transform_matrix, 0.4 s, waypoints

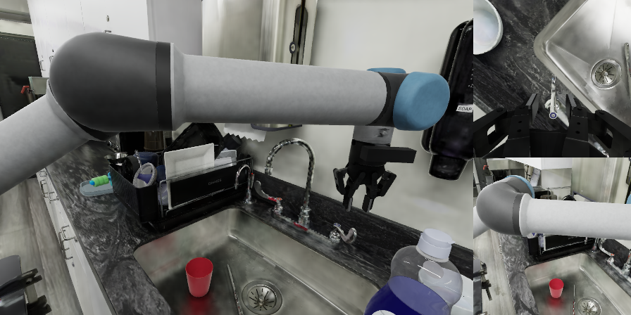R 806 -306 176, 0 0 -100, -71 71 0, 36. Camera 244 -462 434, 67 69 -29, 72 -69 4
matrix: -0.707 -0.707 0.002 0.806 -0.707 0.707 0.002 -0.306 -0.003 0.000 -1.000 0.176; gripper: 0.036

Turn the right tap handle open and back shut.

matrix: -0.707 -0.707 0.003 0.800 -0.707 0.707 0.001 -0.310 -0.003 -0.001 -1.000 0.099
